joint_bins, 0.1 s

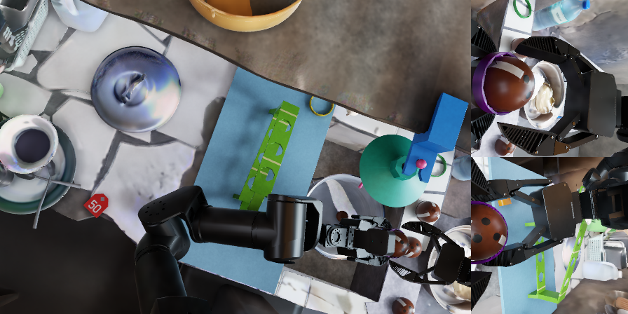R joints 17 -48 -16 -131 -27 27 75, 317 -174 416, 7 89 -45, 100 -9 -2, 82. L joints -35 24 -53 -132 43 65 -4, 315 -171 386, 18 -84 -51, -98 -20 -2, 60. Camera 217 299 1380, 16 -7 -98, 33 -94 12

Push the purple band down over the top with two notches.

128 127 125 128 126 129 129 222 128 128 128 128 128 128 128 50
